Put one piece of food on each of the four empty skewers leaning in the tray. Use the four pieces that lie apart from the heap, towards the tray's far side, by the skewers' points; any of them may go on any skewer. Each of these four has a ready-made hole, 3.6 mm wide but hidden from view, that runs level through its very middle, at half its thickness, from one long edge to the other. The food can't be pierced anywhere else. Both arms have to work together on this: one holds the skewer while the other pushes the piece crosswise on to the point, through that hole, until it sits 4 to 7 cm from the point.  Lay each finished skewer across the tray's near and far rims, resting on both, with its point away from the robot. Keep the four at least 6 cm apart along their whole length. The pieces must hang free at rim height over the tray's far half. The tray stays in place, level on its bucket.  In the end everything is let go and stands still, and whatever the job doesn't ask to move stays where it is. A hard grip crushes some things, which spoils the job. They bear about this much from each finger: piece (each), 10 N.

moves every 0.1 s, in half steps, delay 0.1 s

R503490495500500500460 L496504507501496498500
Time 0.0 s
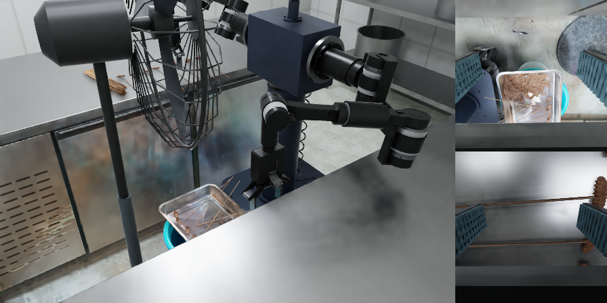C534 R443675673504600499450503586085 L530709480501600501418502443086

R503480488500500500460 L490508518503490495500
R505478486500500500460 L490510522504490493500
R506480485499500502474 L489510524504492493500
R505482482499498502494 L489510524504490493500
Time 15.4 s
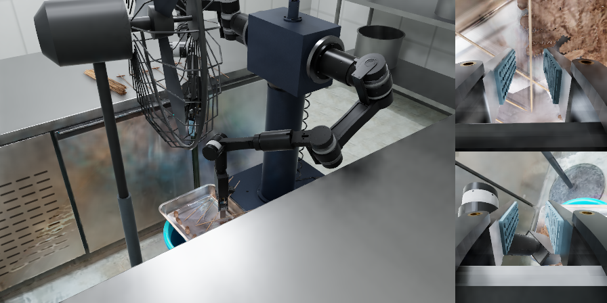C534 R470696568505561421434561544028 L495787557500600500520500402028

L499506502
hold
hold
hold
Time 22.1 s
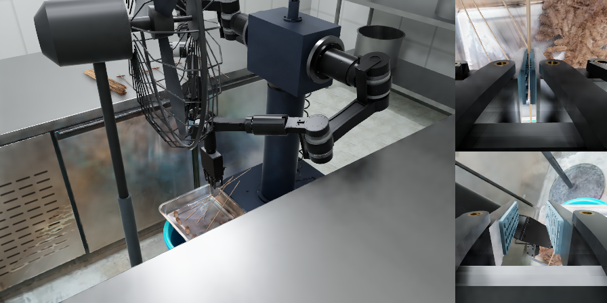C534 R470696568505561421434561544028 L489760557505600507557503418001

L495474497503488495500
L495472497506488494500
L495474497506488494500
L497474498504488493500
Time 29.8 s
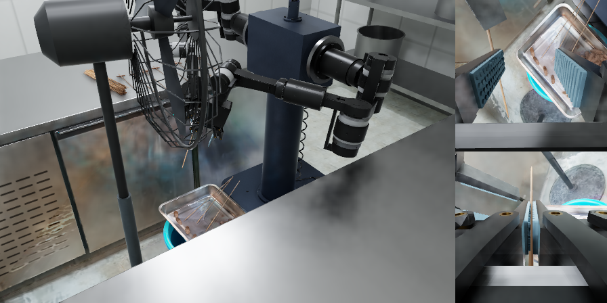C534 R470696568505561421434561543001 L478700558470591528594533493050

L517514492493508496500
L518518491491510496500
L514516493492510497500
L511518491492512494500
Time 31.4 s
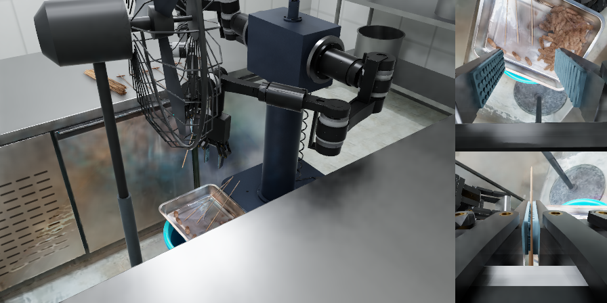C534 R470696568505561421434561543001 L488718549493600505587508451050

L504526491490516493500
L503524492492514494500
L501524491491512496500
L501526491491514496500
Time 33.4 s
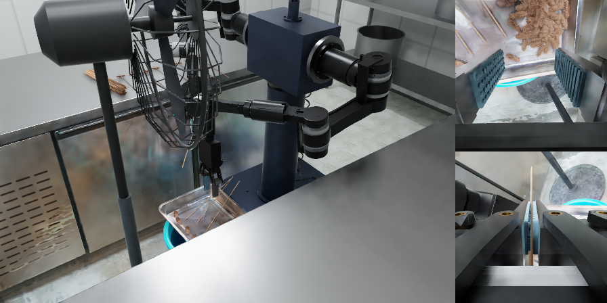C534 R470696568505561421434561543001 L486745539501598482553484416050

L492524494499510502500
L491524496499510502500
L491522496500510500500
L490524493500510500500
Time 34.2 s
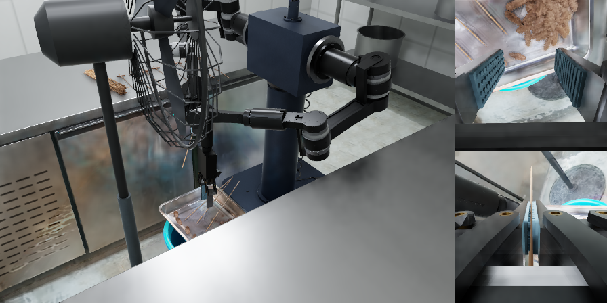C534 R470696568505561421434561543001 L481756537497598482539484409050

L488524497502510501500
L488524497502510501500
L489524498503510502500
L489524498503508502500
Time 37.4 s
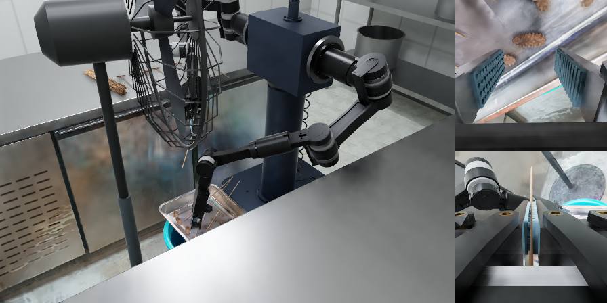C534 R470696568505561421434561543001 L467788533478597497505499400050

L500506500
L500506500
L500504500
L500504500
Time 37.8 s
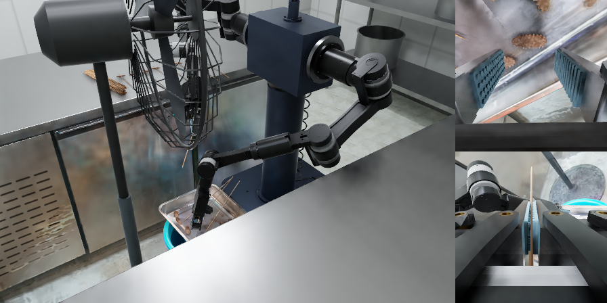C534 R470696568505561421434561543001 L467789533476597498505499400050

L500504500
L498504499
L498504499
L499504502
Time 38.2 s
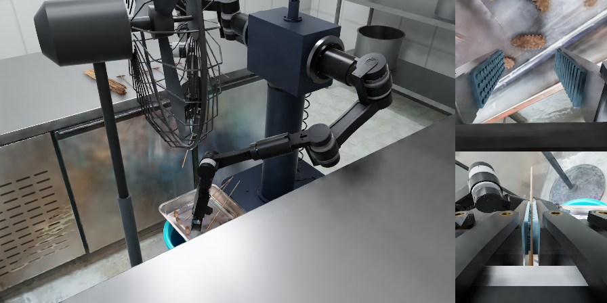C534 R470696568505561421434561543001 L467790533476597497505499400050

L502506501
L500506500
L500502500499500502500
hold
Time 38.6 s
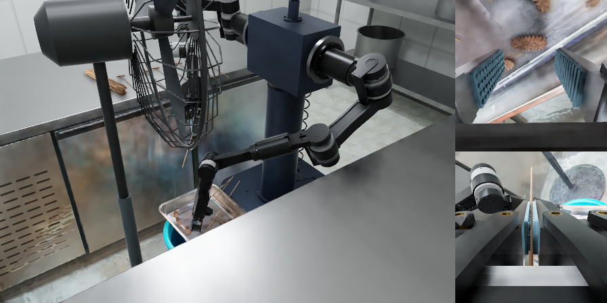C534 R470696568505561421434561543001 L467791533476597497505498400050

hold
hold
hold
hold
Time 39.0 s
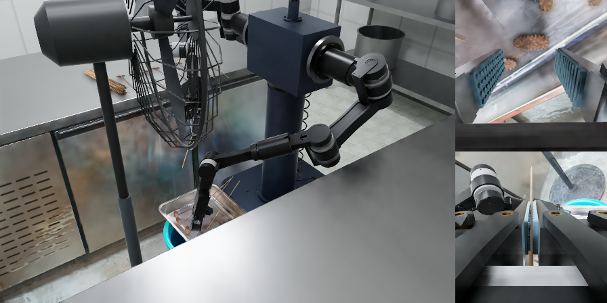C534 R470696568505561421434561543001 L466791534476597497505498400050

hold
L500506500
L500512500
L500512500501500503500
L500510500
L501508498
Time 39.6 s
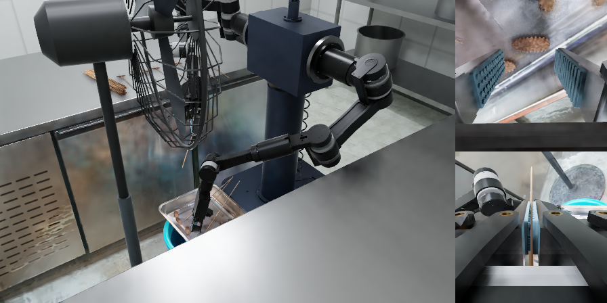C534 R470696568505561421434561543001 L466793534475597497505499400050

L500508500
L500508500
L500506500
L500506500499500502500
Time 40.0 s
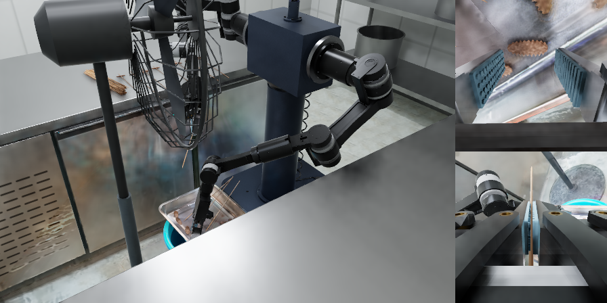C534 R470696568505561421434561543001 L467794533475597497505498400050

L500506500
L502504501
L500504500
L500504500
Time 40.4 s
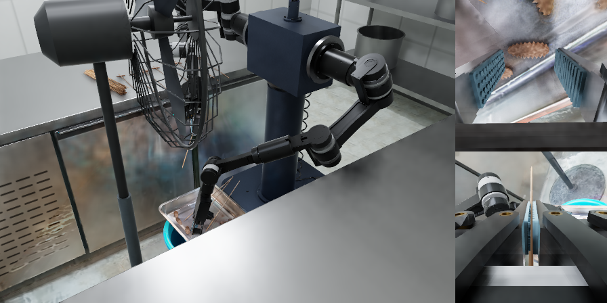C534 R470696568505561421434561543001 L467796533474596497505498400050

L500504500
L500506500501500503500
L500506500
L501504498
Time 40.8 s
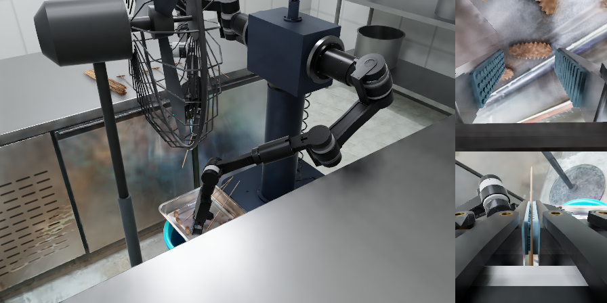C534 R470696568505561421434561543001 L466797534473596497505498400050

L501504498
L500504500
L500504500
L500504500
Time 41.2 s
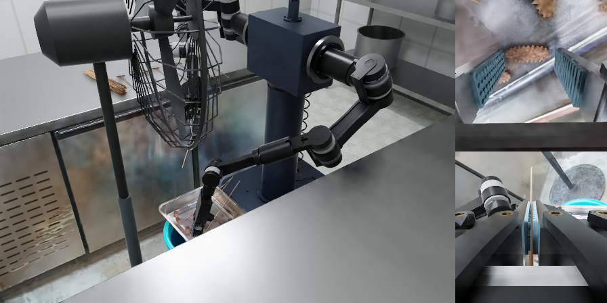C534 R470696568505561421434561543001 L467797533473596497506498400050

hold
hold
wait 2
L500500500500502500492
L500500500500500500492
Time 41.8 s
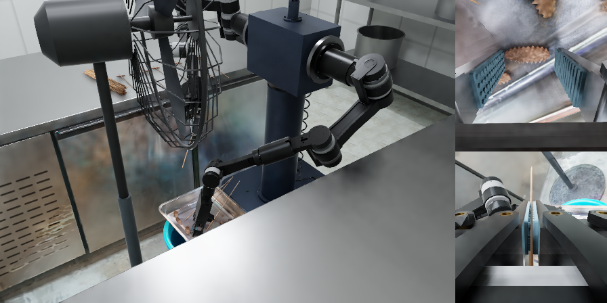C534 R470696568505561421434561543001 L467798533473596497505498400050

L500500500500500500494
hold
hold
hold
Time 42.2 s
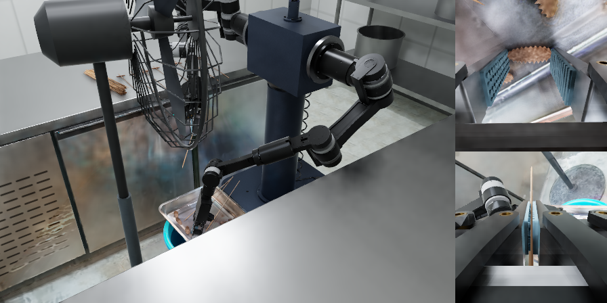C534 R470696568505561421434561543001 L467798534473596497505498400041

hold
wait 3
L500490500
L500480500499500497500
L502476497499500494500
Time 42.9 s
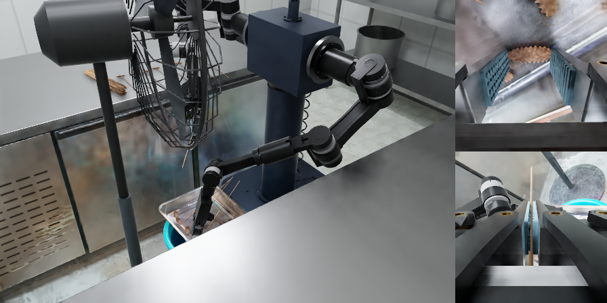C534 R470696568505561421434561543001 L466797533473596497505498400041

L502476501502500494500
L500476500
L499474502501500496500
L500476500
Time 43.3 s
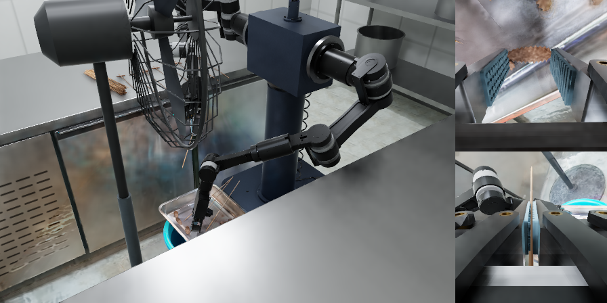C534 R470696568505561421434561543001 L466791533476597498505499400041

L500476500501500496500
L501486503
L501496503
hold
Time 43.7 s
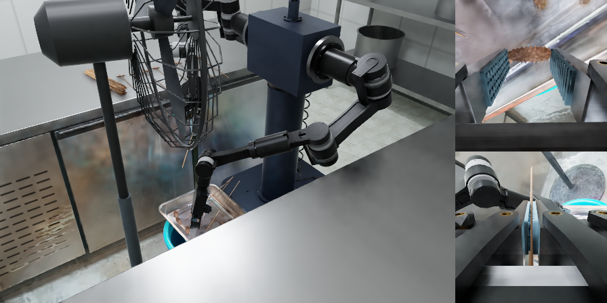C534 R470696568505561421434561543001 L466787533478598498505499400041

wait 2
L499490497503496499500
L499478494506494499500
L497474491509490497500
L497476491512486496500
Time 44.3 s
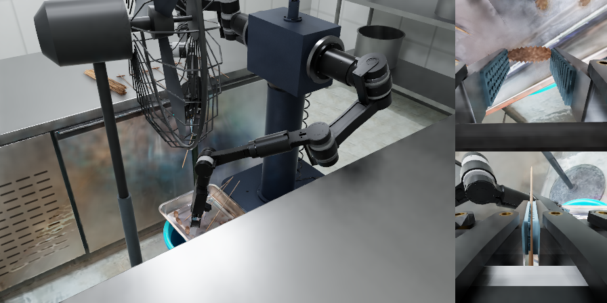C534 R470696568505561421434561543001 L466785533479598500508502400041

L495476489515486496500
L497476491517486497500
L496476492515484496500
L496478488513484495500
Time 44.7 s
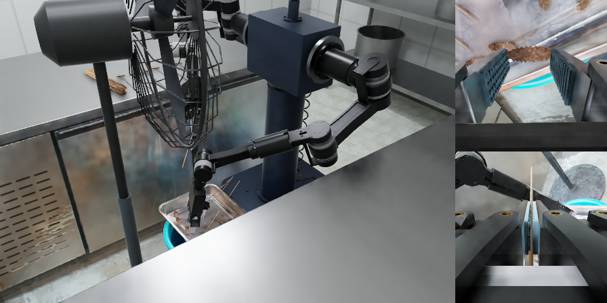C534 R470696568505561421434561543001 L466780531481598508518512402041

L496476488512484496500
L497474491511486495500
L497476491511486495500
L496476492511486495500
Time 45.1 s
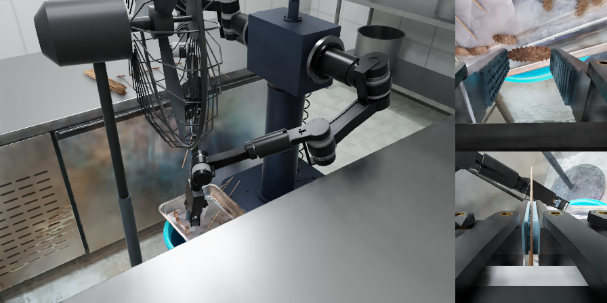C534 R470696568505561421434561543001 L465774528484597516531520407041

L497476491509486494500
L498474489506488494500
L497474493506488494500
L497476493506488494500
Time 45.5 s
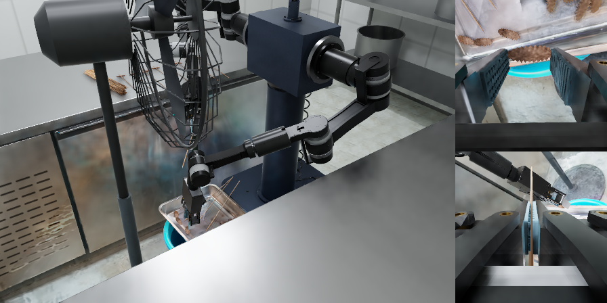C534 R470696568505561421434561543001 L465769526486597521541525412041

L497474493506488494500
L498474492506488494500
L498474492503488495500
L497474493502488494500
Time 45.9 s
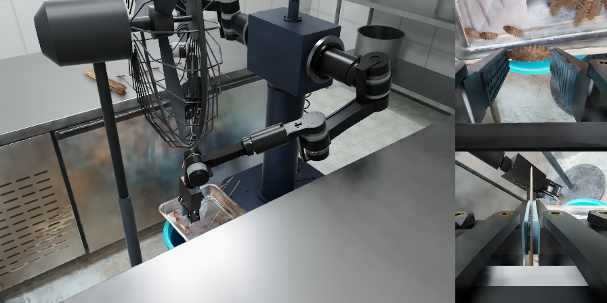C534 R470696568505561421434561543001 L464764525488596524550526418041

L497474493502488494500
L496474495503488495500
L497474493502490497500
L499474494501488496500
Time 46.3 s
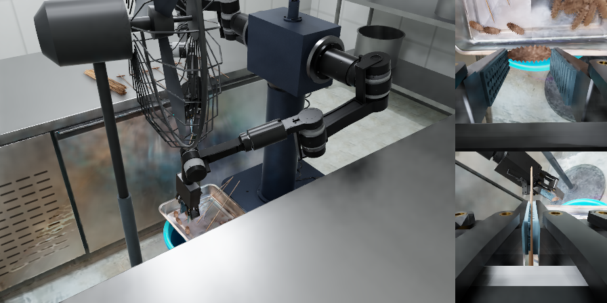C534 R470696568505561421434561543001 L464758523490596524558526423041

L499474494499490494500
L499474494501490496500
L498474496501488496500
L499474494499488494500
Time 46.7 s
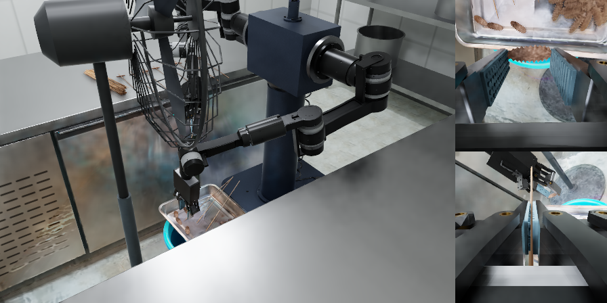C534 R470696568505561421434561543001 L463752522491597524566524429041

L497474493498490496500
L498474496499490497500
L499474494499488497500
L499474494499488497500
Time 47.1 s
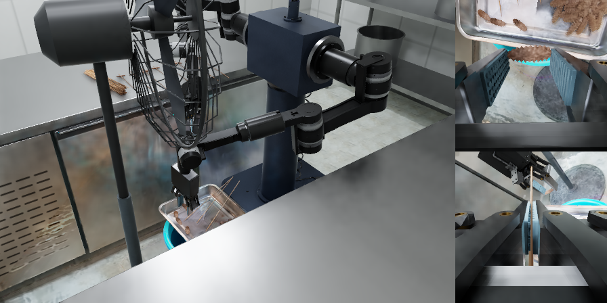C534 R470696568505561421434561543001 L463748521492597522572521434041

L498474496498488499500
L498474496497488498500
L497474493497488498500
L497474493498488499500
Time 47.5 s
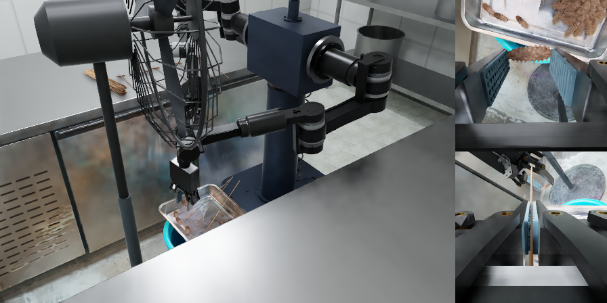C534 R470696568505561421434561543001 L463741520492598520579519442041

L498472499500488500500
L497472498500486500500
L498474499500486500500
L498474499499486502500
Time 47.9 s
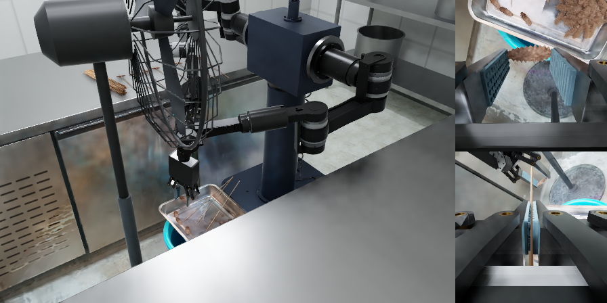C534 R470696568505561421434561543001 L462735520490598519585518451041

L497474498499486502500
L497474498501484503500
L496474499502482504500
L496474499502482504500
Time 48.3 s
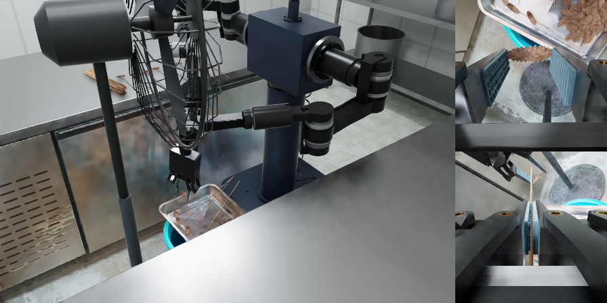C534 R470696568505561421434561543001 L462730520487598518590519462041

L494474501503482507500
L494474501504482508500
L496474502504482508500
L494476506506482509500
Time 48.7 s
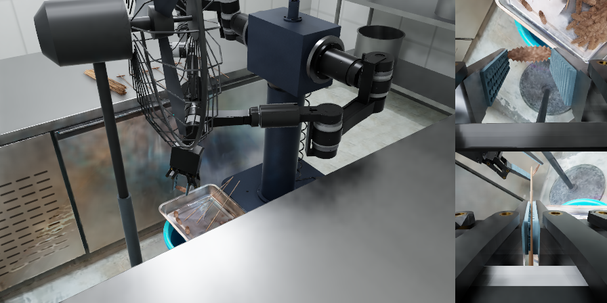C534 R470696568505561421434561543001 L460724520479596518594525476041

L495478511507484507500
L498480511506486506500
L499482512504490505500
L500482514502490504500
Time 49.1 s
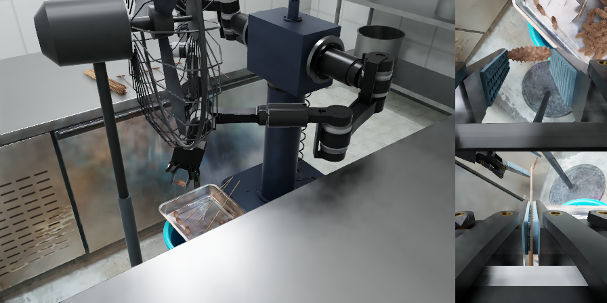C534 R470696568505561421434561543001 L459720523472594519594531488041

L500488510501494503500
L502496508
L501498503
L501498503
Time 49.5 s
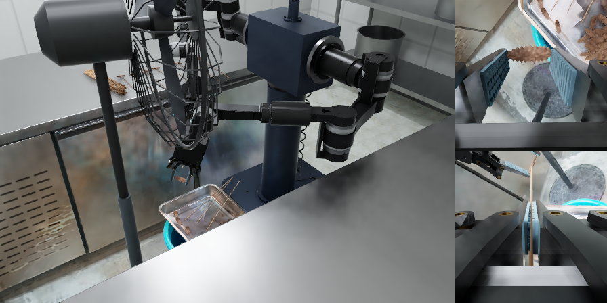C534 R470696568505561421434561543001 L459718525470593519594532492041

L501498506
L501498506
L502498504
L501498503
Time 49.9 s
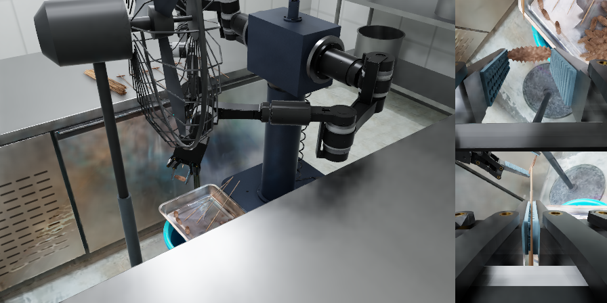C534 R470696568505561421434561543001 L459717526470593519594532492041

L501498503
L502498504
L502498504
L501498503
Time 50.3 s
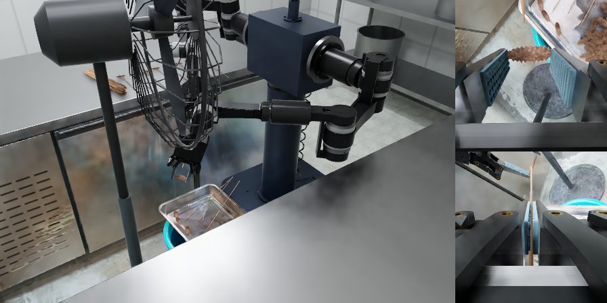C534 R470696568505561421434561543001 L460717526470593519594532492041

hold
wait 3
L500494507
L500486514
L499490509
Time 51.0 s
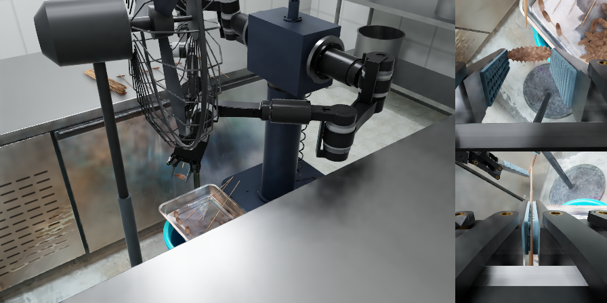C534 R470696568505561421434561543001 L459715527469593519594533492041

hold
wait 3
L502500501
L502500504
L502498504
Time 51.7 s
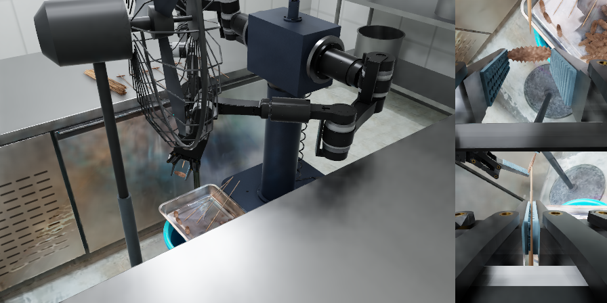C534 R470696568505561421434561543001 L459715528469593519594533492041

L502498504500502500500
L502500504
L502500504
L502498504
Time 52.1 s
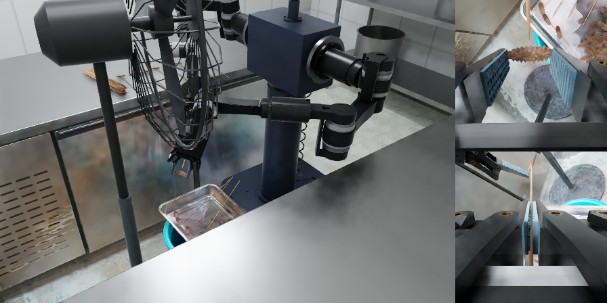C534 R470696568505561421434561543001 L460714529469593519594533491041

hold
hold
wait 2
L503498507
L505494513
